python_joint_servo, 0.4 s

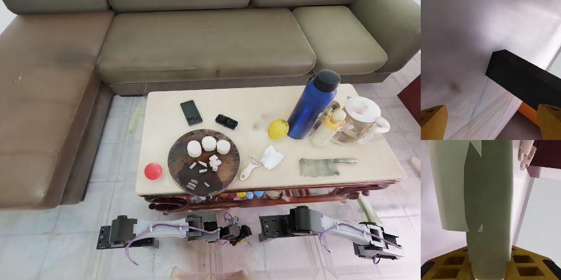R joints -103 195 115 49 -28 -111, -54 -879 162, 29 -85 -45, 23 -40 89, 16. L joints -87 206 117 53 5 -106, 9 -202 69, -5 -80 -60, 30 -58 76, 71. Camera -107 -3 1290, 53 -3 -85, -6 -100 0
right.servo_j([-1.801, 3.397, 2.004, 0.858, -0.491, -1.933])
right.gripper.move(0.016)
left.servo_j([-1.525, 3.595, 2.037, 0.921, 0.093, -1.854])
left.gripper.move(0.071)

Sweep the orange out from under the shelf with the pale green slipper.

right.servo_j([-1.869, 3.152, 1.950, 0.294, -0.357, -1.989])
right.gripper.move(0.001)
left.servo_j([-1.576, 3.499, 1.913, 1.153, 0.390, -1.602])
left.gripper.move(0.072)
